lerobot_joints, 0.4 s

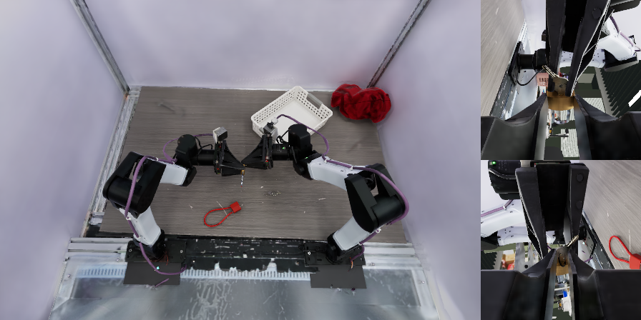R joints 26 95 46 27 -57 68, 265 4 175, 9 98 -19, 4 -20 -98, 14. L joints -23 102 36 65 68 -90, 242 18 174, -2 -100 -1, 3 -1 100, 30. Camera -138 22 933, 48 0 -88, 1 -100 1
{"right_j1.pos": 25.8, "right_j2.pos": 94.6, "right_j3.pos": 46.1, "right_j4.pos": 27.4, "right_j5.pos": -56.7, "right_j6.pos": 68.3, "right_grip.pos": 16, "left_j1.pos": -22.7, "left_j2.pos": 102.2, "left_j3.pos": 36.3, "left_j4.pos": 64.5, "left_j5.pos": 68.3, "left_j6.pos": -89.9, "left_grip.pos": 33}

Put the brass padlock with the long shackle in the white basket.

{"right_j1.pos": 28.5, "right_j2.pos": 92.8, "right_j3.pos": 62.4, "right_j4.pos": -13.4, "right_j5.pos": -46.3, "right_j6.pos": 51.4, "right_grip.pos": 0, "left_j1.pos": -22.5, "left_j2.pos": 101.5, "left_j3.pos": 35.6, "left_j4.pos": 64.5, "left_j5.pos": 67.0, "left_j6.pos": -89.7, "left_grip.pos": 0}
